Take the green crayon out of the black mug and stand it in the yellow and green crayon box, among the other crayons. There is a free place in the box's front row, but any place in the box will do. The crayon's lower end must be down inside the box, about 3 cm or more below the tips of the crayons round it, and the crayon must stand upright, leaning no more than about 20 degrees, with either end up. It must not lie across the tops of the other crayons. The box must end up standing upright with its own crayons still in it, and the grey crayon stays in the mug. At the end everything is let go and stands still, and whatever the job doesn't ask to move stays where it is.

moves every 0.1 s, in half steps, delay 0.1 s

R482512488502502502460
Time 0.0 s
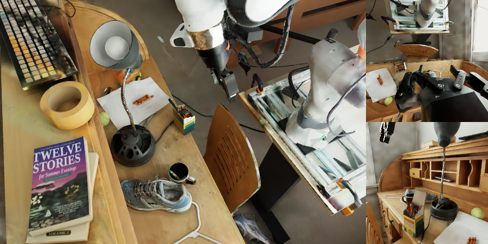C556 R528643367532594488530478407085e622565398

R463526479503504504460
R434554460505510507460
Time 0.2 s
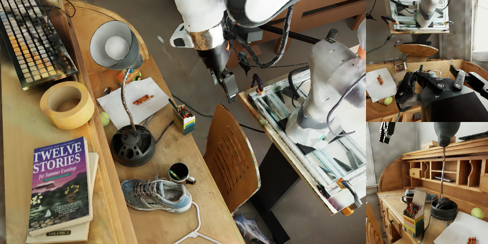C556 R527644367531594488531479407073e621565397

R414578447510514511460
R403602438512518513460
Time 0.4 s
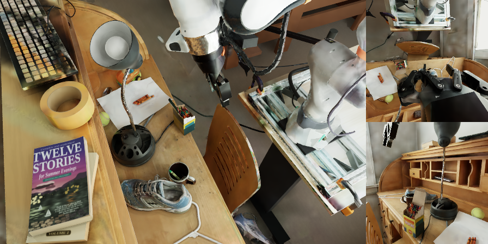C556 R521649364527596490529481406055e618565396

R400616435512522515460
R403628438512526516467
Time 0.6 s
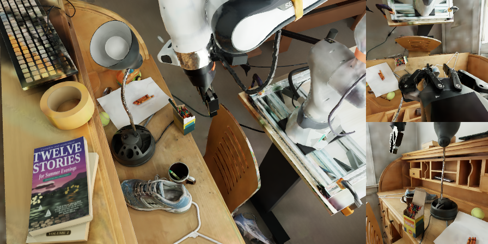C556 R514657359523597492526486404037e612565392

R408632444513528518476
R414636449513528520485
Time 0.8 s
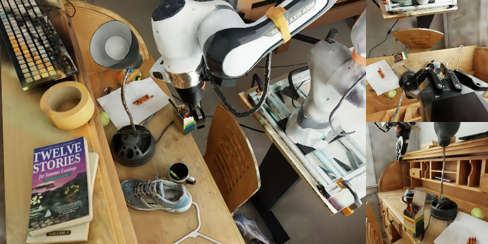C556 R507667355518598493520490403019e606566389

R419638454511528521494
R428642461511526521500
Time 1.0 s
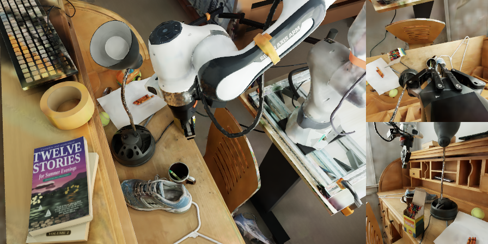C556 R501677351512599495514493401013e600567386

R433646467511524521500
R444644475511520519500
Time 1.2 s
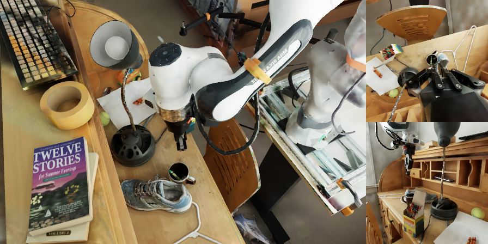C556 R496688348507600496508495400013e593569382

R453640480510518515500
R468616488507512509500
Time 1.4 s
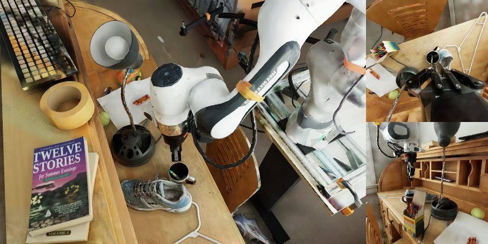C556 R493699346503600498504498400013e587572378

R477594493505508505500
R484556498505504503500
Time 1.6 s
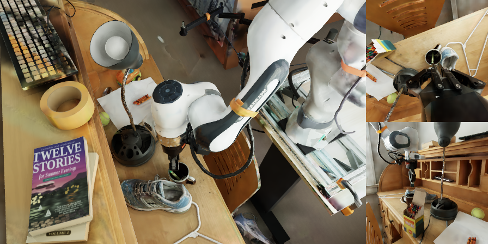C556 R491708345502600499502499400013e583575376

R488524500
R488502498
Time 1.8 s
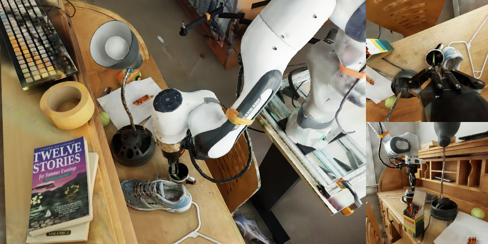C556 R491712345502600500501500400013e580576374

R488492498
R488492498
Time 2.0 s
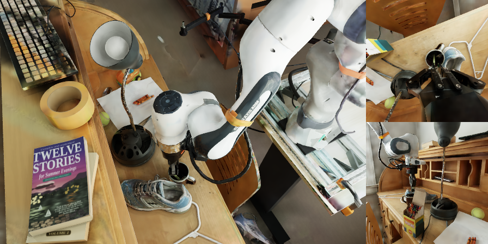C556 R491712345501600500501500400013e580576374

R490492497
R494494499
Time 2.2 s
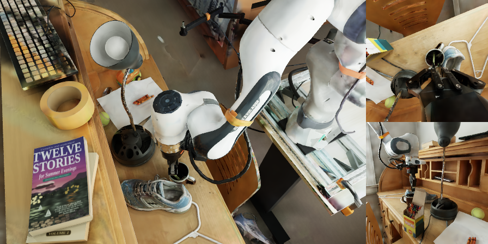C556 R490712345501600500501500400013e580576374

R496496499
hold
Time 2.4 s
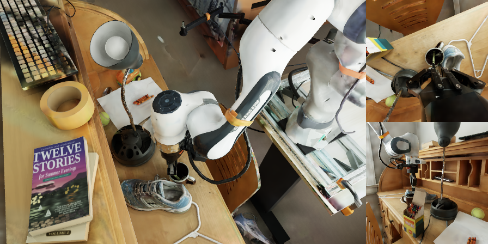C556 R490711345500600500501500400013e580576374

hold
hold
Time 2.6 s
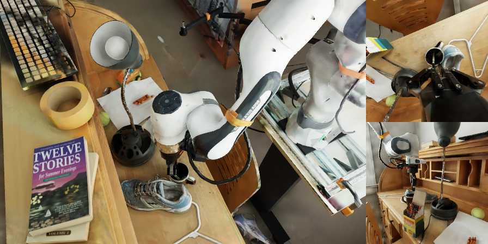C556 R490711345500600500501500400013e580576374

hold
R506516501500502500500
R510532501500506500500
R510542501500506500500
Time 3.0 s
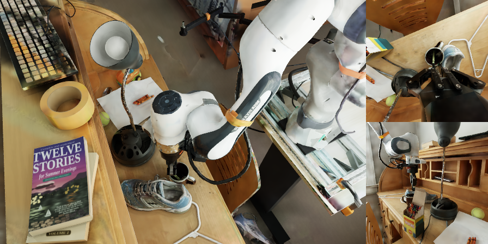C556 R490712345500600501500501400013e580577374

R510548501
R508546501
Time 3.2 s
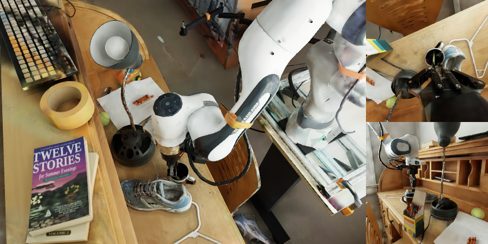C556 R490715345500600501498501400013e579577373

R506542501
R504536501
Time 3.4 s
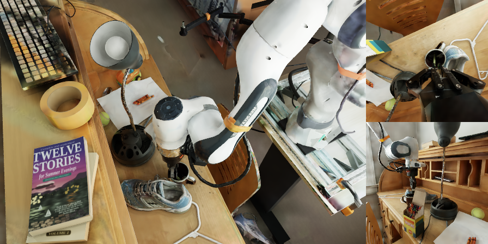C556 R490718345500600501498501400013e577578373

R504532499
R504526499
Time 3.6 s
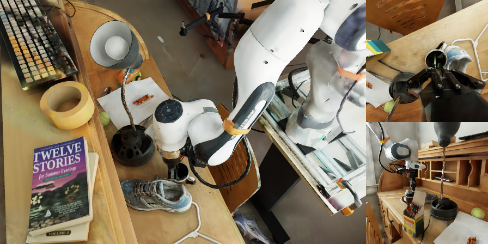C556 R490720345500600502498502400013e576579372

R504524497
R502524498
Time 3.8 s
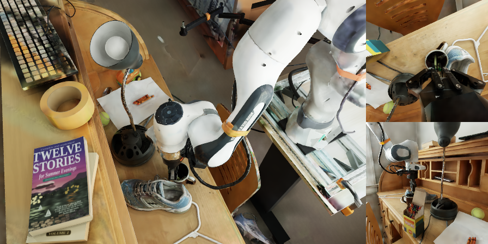C556 R491721345500600502499502400013e575580371

R502524498
R502520500
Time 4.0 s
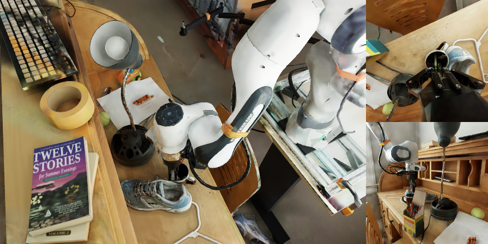C556 R491722345500600502499502400013e575580371

R502514500
R502510498
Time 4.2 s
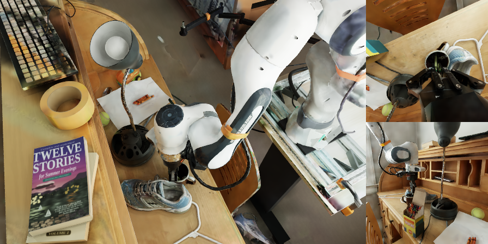C556 R491723345500600502499502400013e574581371

R502506498
R500506498
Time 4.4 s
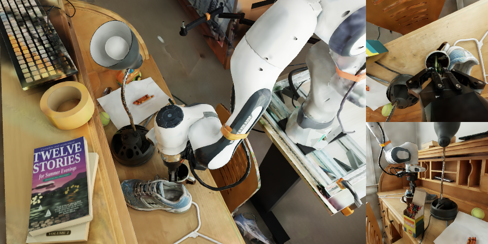C556 R491724345500600502499502400013e574581371

R502506498
R502504500
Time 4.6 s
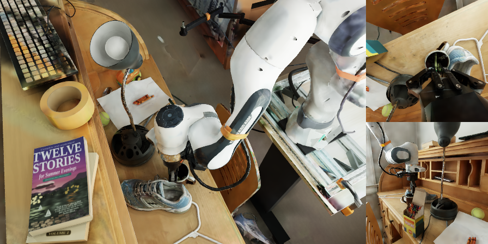C556 R490724345500600501497501400013e574581371

hold
hold
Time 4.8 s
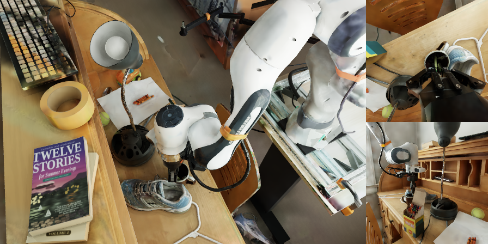C556 R491724345500600501497501400013e574581371

hold
hold
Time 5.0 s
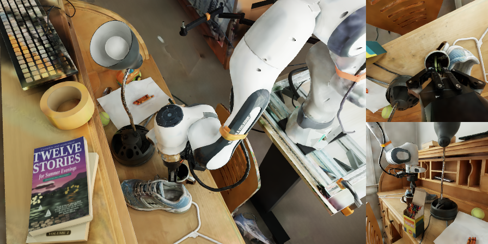C556 R490724345500600501497501400013e574581371

hold
hold
